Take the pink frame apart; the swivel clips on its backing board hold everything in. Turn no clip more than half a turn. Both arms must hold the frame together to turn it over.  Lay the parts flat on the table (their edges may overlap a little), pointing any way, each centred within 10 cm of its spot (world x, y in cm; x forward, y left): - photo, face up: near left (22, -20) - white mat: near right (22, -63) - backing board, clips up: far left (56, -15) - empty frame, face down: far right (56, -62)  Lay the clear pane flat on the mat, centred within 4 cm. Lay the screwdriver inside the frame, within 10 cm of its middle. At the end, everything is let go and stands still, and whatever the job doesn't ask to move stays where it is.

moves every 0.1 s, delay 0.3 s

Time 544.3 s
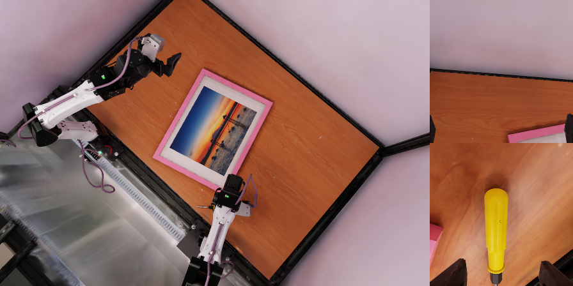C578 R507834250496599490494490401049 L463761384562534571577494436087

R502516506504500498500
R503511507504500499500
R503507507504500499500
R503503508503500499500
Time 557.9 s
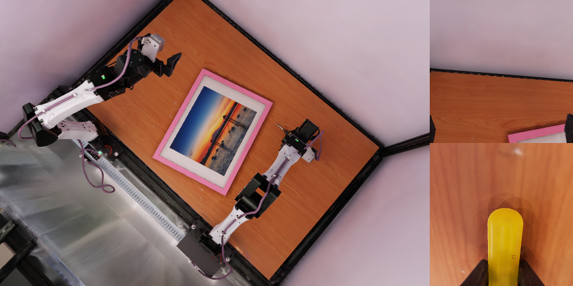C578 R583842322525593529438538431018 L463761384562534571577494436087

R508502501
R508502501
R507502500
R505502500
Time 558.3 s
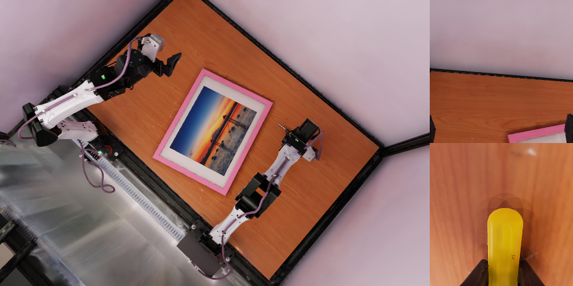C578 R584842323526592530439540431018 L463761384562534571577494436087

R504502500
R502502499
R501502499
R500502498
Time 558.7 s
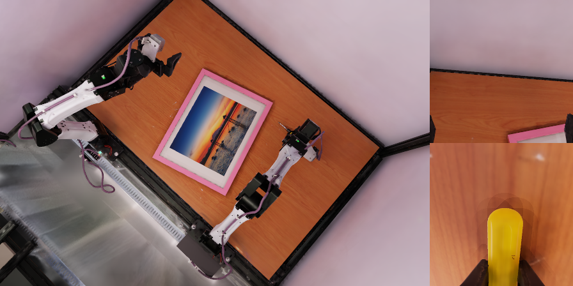C578 R586842323527591531439541432018 L463761384562534571577494436087

R499502498
R499502498
R499502498
R499502498
R499502498
R499502498
R499502498
R499502498499500501514
R499502498499500501514
R499502498499500501514
R497504496
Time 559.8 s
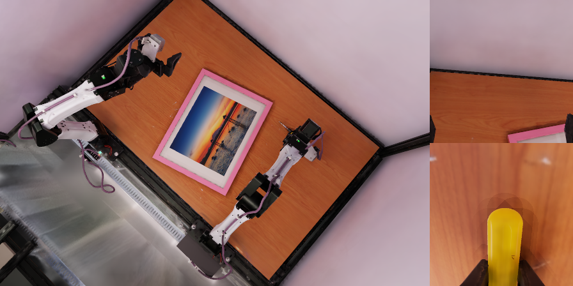C578 R586842323527591532439542433018 L463761384562534571577494436087

R497498496499500501500
R497493496500500500500
R498477497502500498500
R499462499505500496500
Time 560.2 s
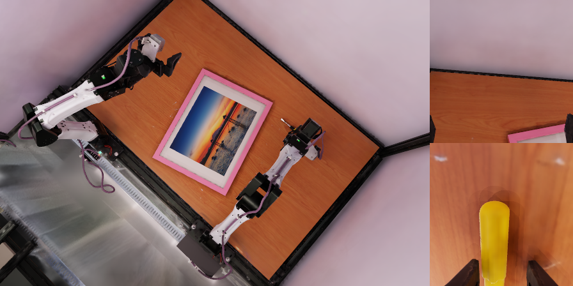C578 R587841324529590533440544433031 L463761384562534571577494436087

R500446500507500493500
R501430502510500491500
R489417512511494485500
R479407523512487479500
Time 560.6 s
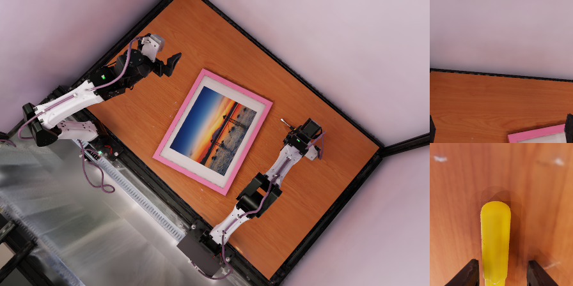C578 R587841324528590532439543433032 L463761384562534571577494436087

R456416534508476473500
R438428546505467468500
R426442552503462466500
R425449551502460465500
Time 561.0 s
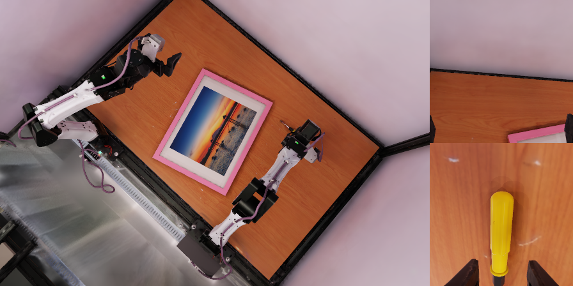C578 R583832321531589532443545431032 L463761384562534571577494436087

R431448549503462464506
R434444548505462463506
R434440549507463463505
R431439549508464463500
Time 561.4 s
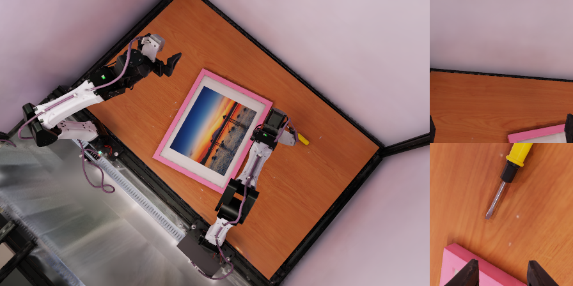C578 R557829332535586538483546413033 L463761384562534571577494436087

R429439550509465464500
R428440548510466465500
R427442547510468466500 L498504499497500497500
R426446547510470466500 L495508498494501495500
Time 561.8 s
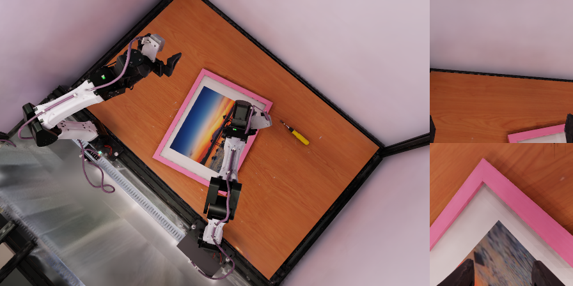C578 R534827343540579547529537412038 L463761384562534571577494436087

R426450547509472467505 L488521494485501487492
R425452550510474468505 L481531491478501479492
R429455548511478472505 L475540485468501469487
R432456545513481475500 L474542481462501462492
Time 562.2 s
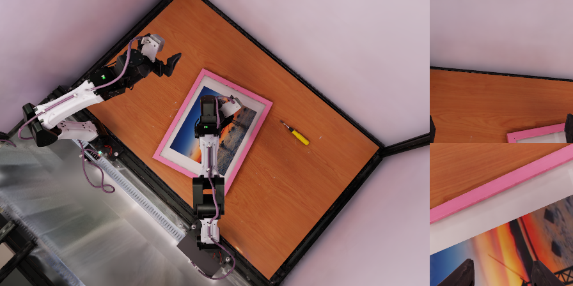C578 R510823353542569559566521428039 L462763384562535570577491437086

R444467538514487481500 L476543479457501458486
R453477532514491486500 L479543477455501456491
R464487526514495492500 L484538477456501458488
R470491524515497496500 L487533477459502461493
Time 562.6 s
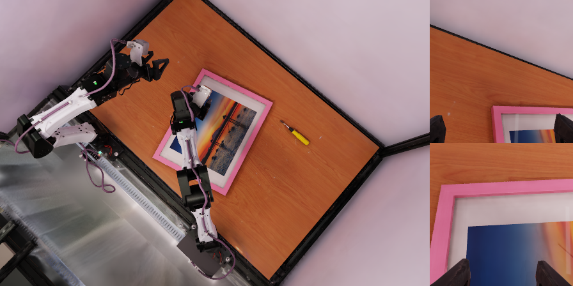C578 R488825363542561567585499447044 L451779382567540562574457448071

R476483523516499499500 L494519481469503468493
R478474523517499501500 L498509484477504475500
R482469519515499502500 L504497488487505483500
R484469515513498503500 L506493491494505488500
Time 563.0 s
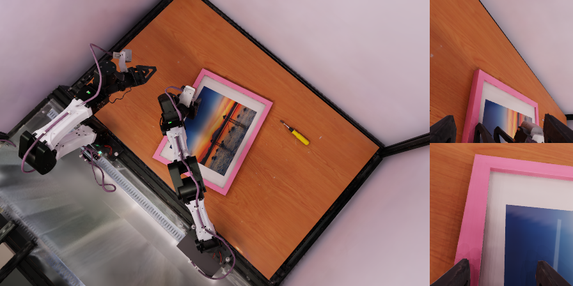C578 R479835366544557569588488453044 L442795378577539551554418481058

R484469513511498503500 L506493493498504493500
R485469512510497503500 L504496495500503495500
R485469512510497503500 L502497496500502497500
R485469512510497503500 L502498497500502497500
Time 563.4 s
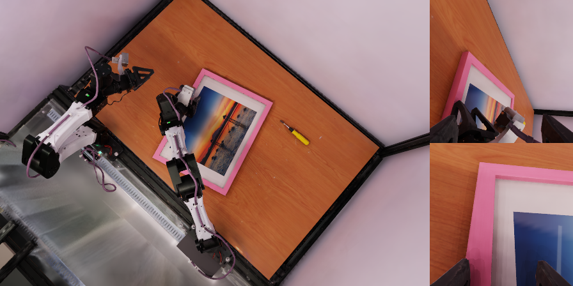C578 R478836368546553571587490451044 L441797375583534544541409493056

R485470512510497503500 L502498497
R488471511510498503500 L501499498
R493475509508499502500
R498480506505500502500
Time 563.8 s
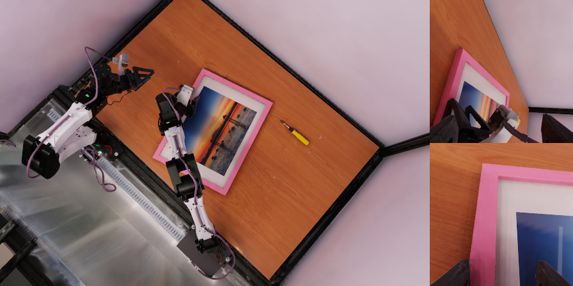C578 R477835369545552572587491452044 L442796375584532543538408493056

R501484503503500501500
R501487501
R502490500
R501492499
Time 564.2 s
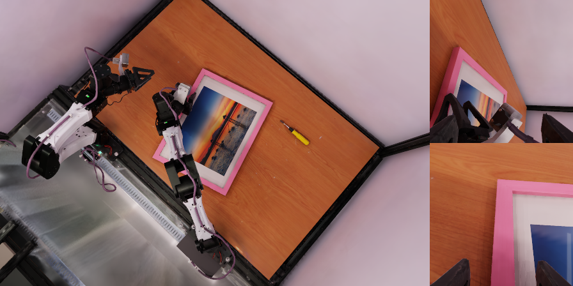C578 R474832371543549576588495453044 L442796374585531542537407493056

R501495499
hold
R501504498
R500506498
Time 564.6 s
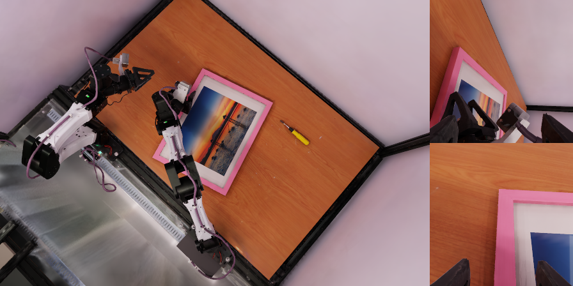C578 R474828372543547577588496453044 L442796374585531542537407493056

R501506498
R500506498
R501506498
R500506498
R501506498
R500506498
R500510498
R500516498497500499500
R501525497495500498500
R502534496493500498500
R502540495492500498500
R502546494491500497500
R502546494491500497500
R502542494492500497500
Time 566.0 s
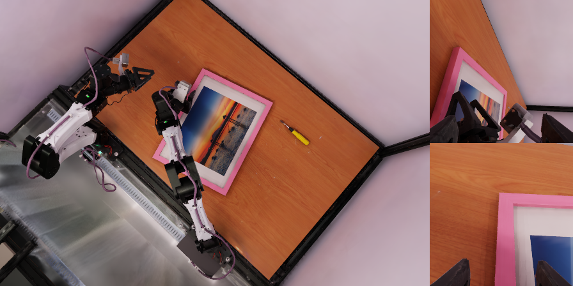C578 R474828372543547577588497453044 L442796374585531542537407493056

R502534495494500498500
R501527496495500498500
R501524496496500499500
R501523497496500499500
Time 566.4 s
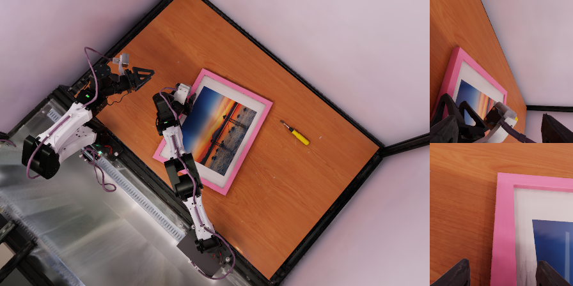C578 R474835371544550575588493453044 L442796374585531542537407493056

R502523497496500499500
R501523497496500499500
R501521497496500499500
R500514498
R500511498
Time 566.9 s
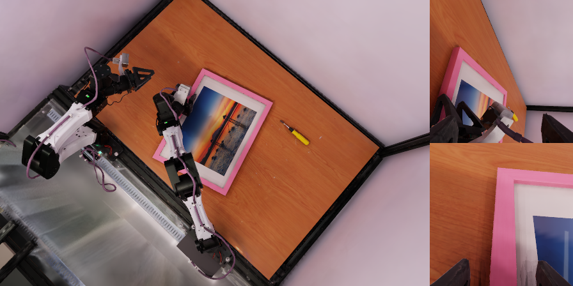C578 R474837371544551574588492453044 L442796374585531542537407493056

R500511498
R500511497
R500511497497500500500
R500510497497499500500
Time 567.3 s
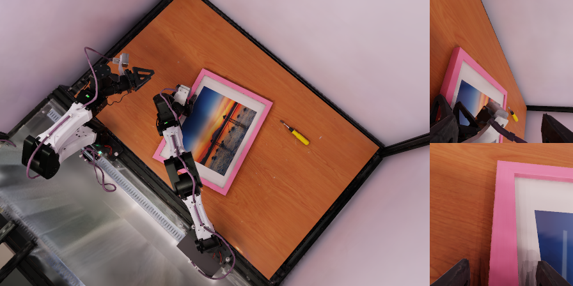C578 R474838371544551574588491453044 L442796374585531542537407493056

R500510497496499500500
R500510497496499500500
R500509497496499500500
R500509496496499500500
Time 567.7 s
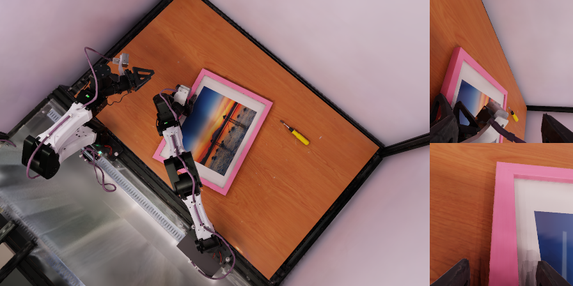C578 R474838371545550574588491452044 L442796374585531542537407493056

R500509496496499500500
R500509496496499500500
R500509497497499500500
R500508497497499500500
R500508497497499500500
R500508497
R500508497497499500500
R500508497
R500508497
R500508497497499500500
R500508497497499500500
R500508497497499500500
R500508497497499500460
R500508497497499500460
R498509497497499501471
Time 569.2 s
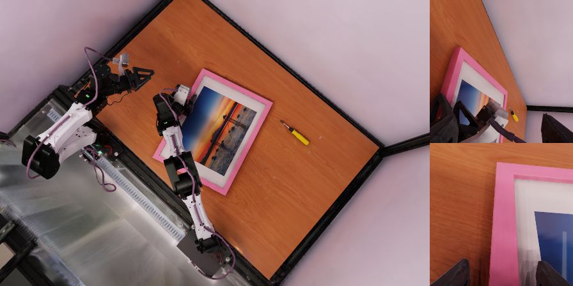C578 R474838371545550574588491452044 L442796374585531542537407493056

R498510496497499501481
R498510496497498501480
R498510496497499501480
R498510496497499501490
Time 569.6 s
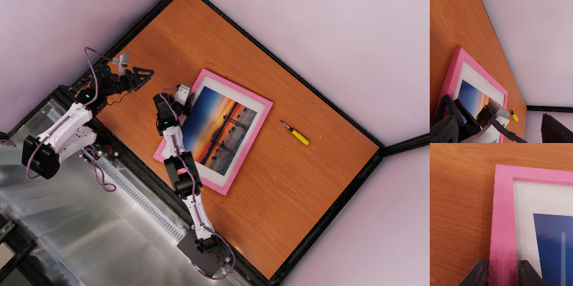C578 R475838371546549574587491452020 L442796374585531542537407493056

R498510496497499501490
R498510496497499501490
R498510496497499501490
R498510496497499501490
R498510496497499501490
R498510496497499501490
R498510496497499501490
R498510496497499501490
R500499499497499501490
R501487501497499501490
R505473503497499501490
R508458505
R512448506501499501490
R515437507504500503490
R518427509508501505490
R521416511511502508490
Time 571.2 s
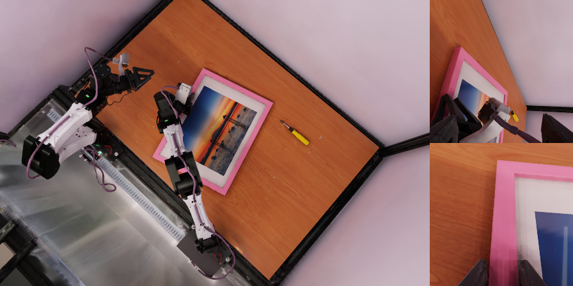C578 R475838371543554572588492453020 L442796374585531542537407493056

R523407513516504510490
R522396516520505512490
R520388519525506514490
R517382521528507515490
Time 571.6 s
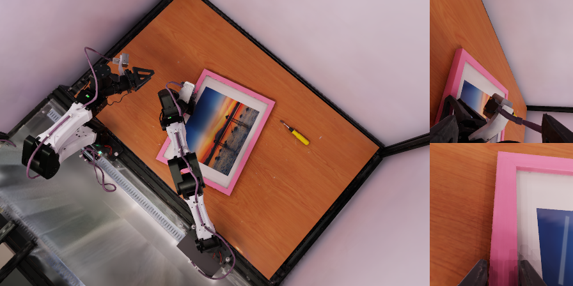C578 R478838370539562568589492456020 L442796374585531542537407493056

R512387521530507516490
R509395521532507516490
R506402521532508516490 L504503495500502500500
R504408520533508516490 L507506489500505500500
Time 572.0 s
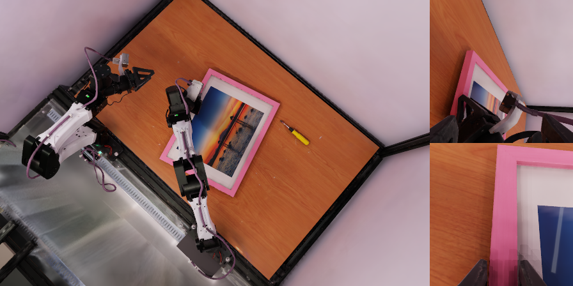C578 R483833370534567566589500454020 L442796374585531542537407493056

R503412520531508516490 L517514474500511500500
R503412520530509517490 L526520461501517500500
R503411521529509517490 L533521451502522499500
R503411521528509518490 L534519451503523498500
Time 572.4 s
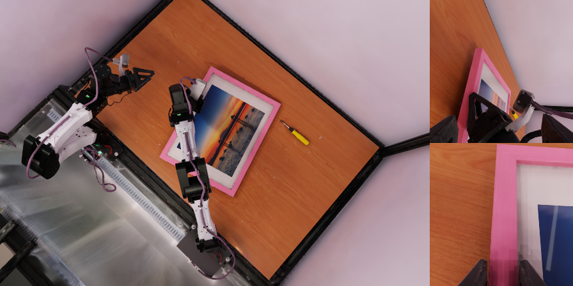C578 R483830370531567567588507453020 L443799372586533540538408494056

R504410521528510518490 L528511464504518497500
R504409521527510519490 L522505474504514496500
R504409521528511517490 L514497487505508495500
R504408522528510516490 L508492494505504495500
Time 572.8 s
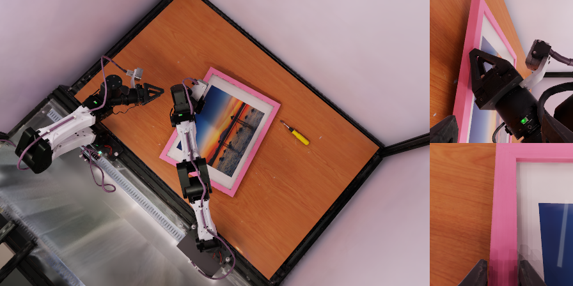C578 R483831370528569567587511453020 L451807358591535521538408488056

R504409522528510514490 L506491497504503496500
R503408523529510513490 L504494497503502497500
R503408523529510513490 L504495497503502498500
R503410523528510512490 L504495497503502498500
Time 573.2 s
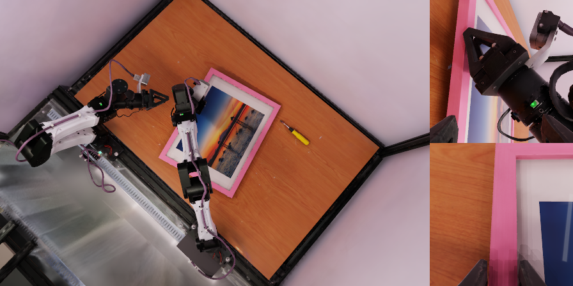C578 R484831369526570566586514451020 L455809354593534515536408485056

R502418521526508510490 L503497498502502498500
R500431518523505507490 L501498500
R499450514517502503490
R499465512513501499490
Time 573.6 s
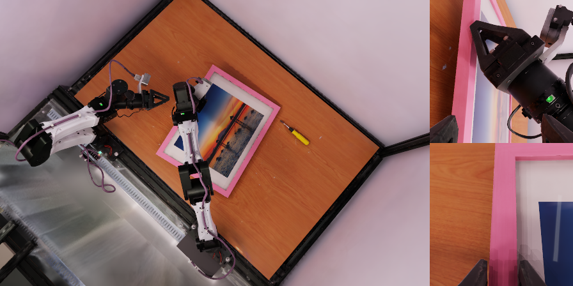C578 R485821372525566571581526447020 L455807353594531514534407482056

R499479511509500497490
R500488509507499496490
R501490508506499496490 L500501498
R502494505503499496490
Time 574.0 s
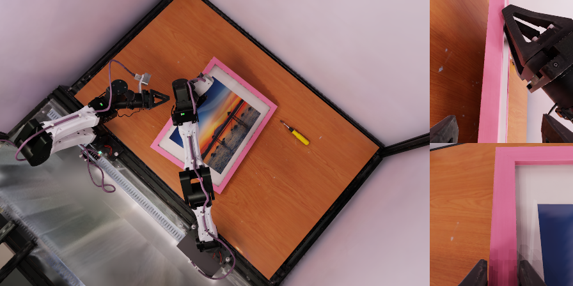C578 R484811373524560576577536448020 L456807354594531514533407482056

R501497503501499496490
R501500501500499497490
R500502500499499497490
R500503499498498498490
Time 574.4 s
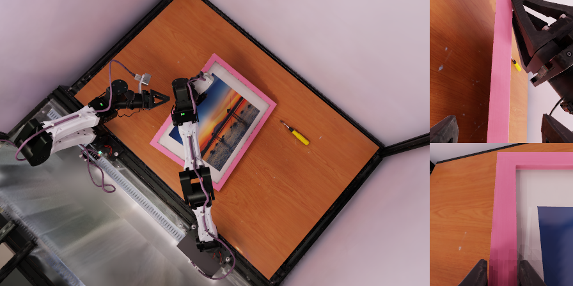C578 R485808375525556579577538449020 L456807353594531514533407481056

R500506498497499498490
R500507497497499498490
R499507497496499499490
R500507497496499499490
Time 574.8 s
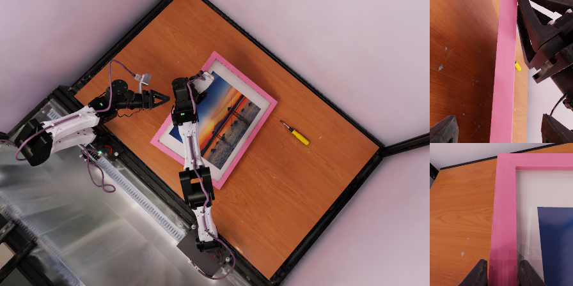C578 R485807376525553581578539450020 L456807353594531513533407481056

R501507497497499499490
R500507497497499499490
R499507497497499499490 L503502497500500499500
R499507497497499499490 L505503494501500498500
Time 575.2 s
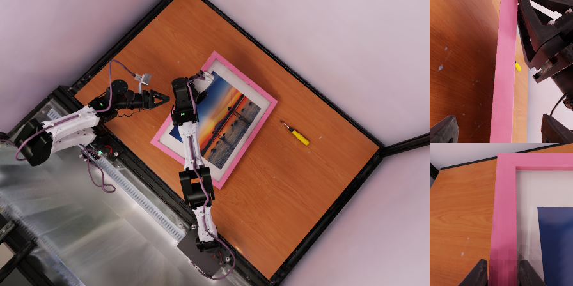C578 R485807376525553581578538450020 L456807353594531513533407481056

R500507497497499499490 L512505487501501495500
R500507497497500500490 L519505483502501492500
R500506497 L523503484502499491500
R500506498 L525498488502497490500
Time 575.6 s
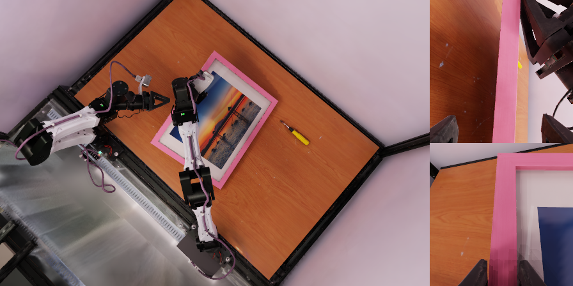C578 R485807376525553581578538451020 L456809351594531512533407481056

R500505498 L525491496502494490500
R500504499 L524486500503493490500
R499503499 L518486504502493491500
L514486505501493492500
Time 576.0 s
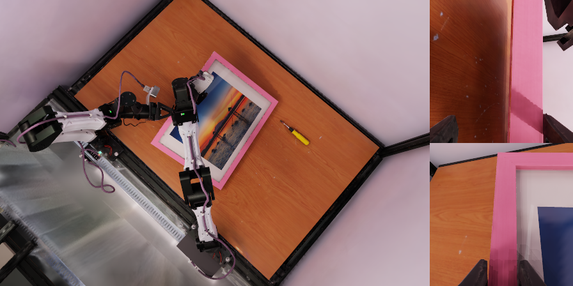C578 R485808376525554580579537450020 L463816342595530505530407479056

L510485508501494493500
L507486507500495494500
L506487507500496495460
L505489506500496496460
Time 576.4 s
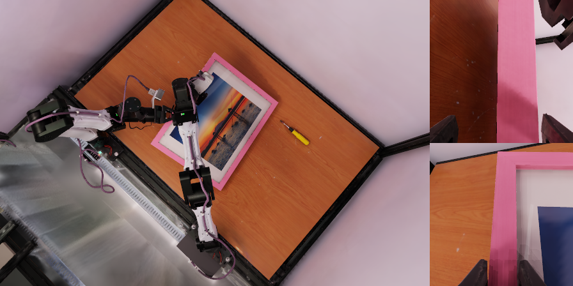C578 R485808375525555579579536450020 L466816341596527507528407478056

L505490505500496496460
L503494506499496498481
L503494506499496498481
L503495506500496498481
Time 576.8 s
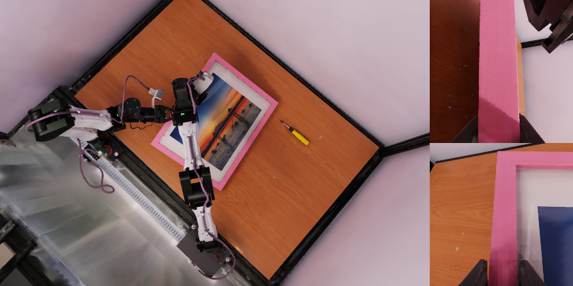C578 R485808375525556579579536450020 L467814341597524508525406477020

L503494506500497498490
L503495506500497498490
L502495506
R499499501 L502495505
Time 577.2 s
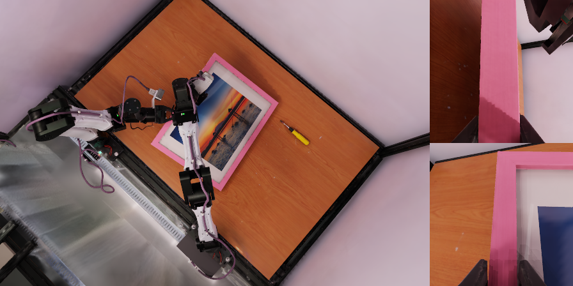C578 R485808375526556579579536450020 L467814341597524509525406478020

R498499501 L502495504
R498499501 L501495503
R498499501 L501495503
R498499501 L501495503
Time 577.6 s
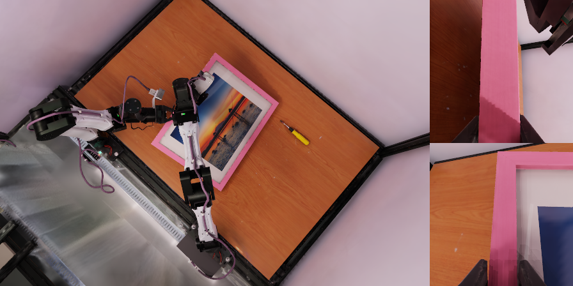C578 R486808375526556579579536449020 L468814341597524509525406479020

R498500501 L501495503
R498500501 L501496503
R498500501 L501496502
R498500501 L501496502
R498500501 L501496502
R498501501 L501497502
R498501500 L501497501
R498501500 L501497501
R498501500 L501497501
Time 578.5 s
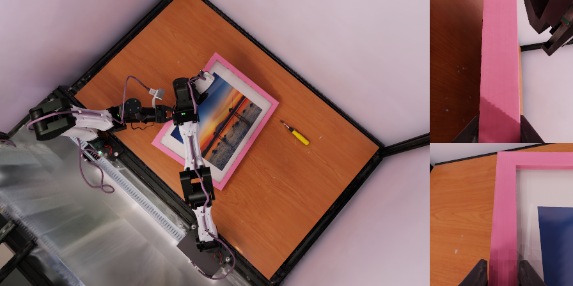C578 R486808375526555579578536449020 L468814341597523510525406479020

R498502500 L501497501
R498502500 L500497501
R498502500 L500497501
R498502500 L500498501
R498502500 L500498501
R498502500 L500498501
R498502500 L500498500
R498502500 L500498500
R498502500 L500498500
R498502500 L500498500
R498502500 L500498500
R498500500 L500496501501500500490
R499498500 L500495501
R499493500501500503490 L499490502502501502490
R500488500502501504490 L499485502503502504490
R501479500504502507490 L498477504505503507490
R502472500505503510490 L498471504507505509490
R504464499506504513490 L498463504508507512490
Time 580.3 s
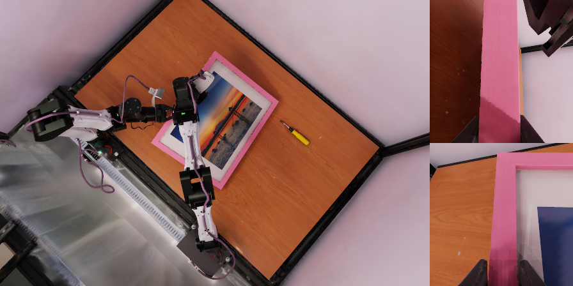C578 R486807376525554580578538450020 L468813342596525511526406478020

R506458496507504515490 L497457502510509513490
R507451493507505517490 L498451500511511516490
R509446490508505518490 L497446498512513516490
R511441488509505520490 L498442497514514517490
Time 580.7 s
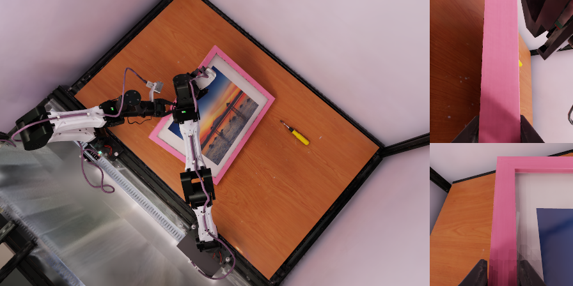C578 R486799379524549584572549451020 L467805346593534514537411473020

R512439487510505521490 L499441496515515518490
R515445486510505521490 L501446497515516518490
R516451487510505521490 L502451498515516519490
R515457486510505520490 L501458498516516518490
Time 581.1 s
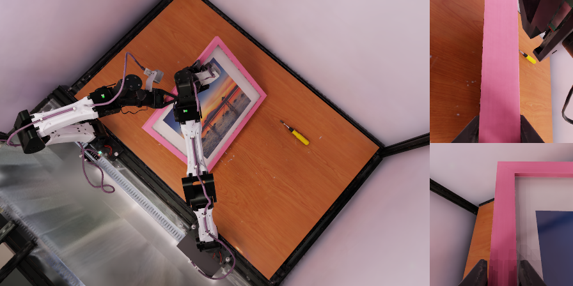C578 R487781381521539590556570456020 L465786350584552514553425460020

R515459487512505519490 L501461499517516517490
R514461486513506517490 L501465499518517516490
R515462486515507515490 L502467500519518515490
R516467484516508514490 L502472500519519513490
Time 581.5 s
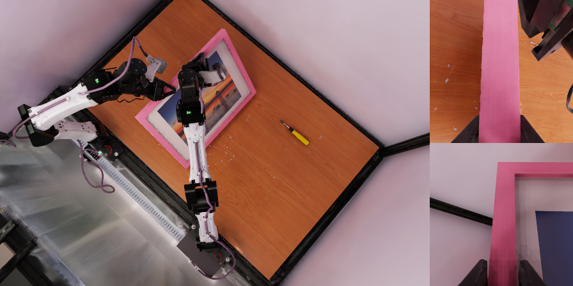C578 R491767380522529593535587465020 L465772352572567515563445445020

R516474483516509513490 L503478500519519513490
R516480482516509512490 L504484499519519513490
R516482481518510512490 L505486498519519513490
R517486478519510511490 L506490496520519513490
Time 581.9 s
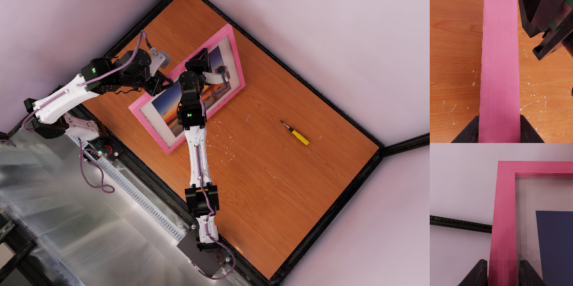C578 R493758379526518595518596477020 L464763354563575520563465431020

R518489476520510511490 L508492494521519512490
R521494473521510510490 L512498491522518512490
R523497471522511509490 L515501489522517511490
R526504467523511509490 L519507486523517511490
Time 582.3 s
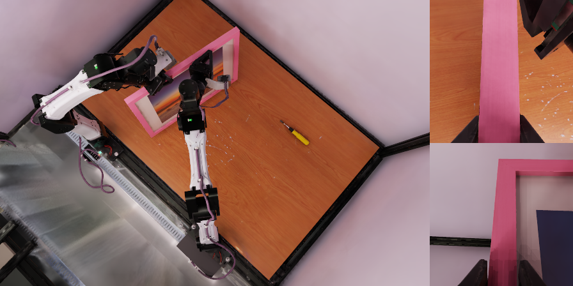C578 R497755375534505594502600494020 L464759355554580527557488419020

R528507465524511508490 L521511485524517511490
R530514462525511507490 L524518483525516511490
R532520461525512507490 L527524482525516510490
R533524461525512507490 L529527482525515509490
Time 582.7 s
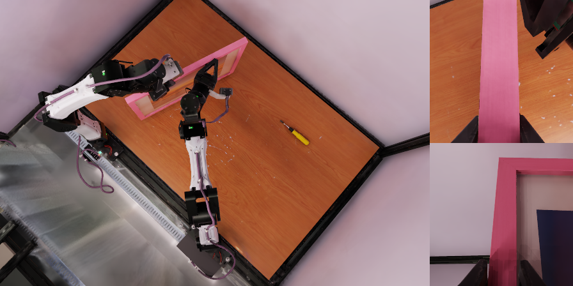C578 R501757368544490589490598516020 L466760353548579538547514413020

R532525462526512507490 L529528483526515509490
R525521469522509505490 L523524487522513508490
R520516474518508503490 L519520489518511507490
R515508481511505501490 L515512492512508504490
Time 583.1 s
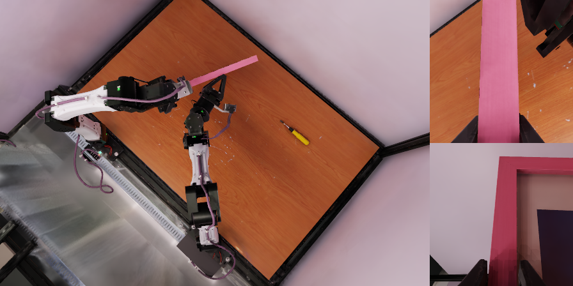C578 R509764359555476580484591539020 L471766349545574550534537414020

R511503486507503499490 L512508494507506502490
R508502490503501498490 L509508495504505502490
R507504493 L508509495503505502490
R505505494 L507510495503504502490
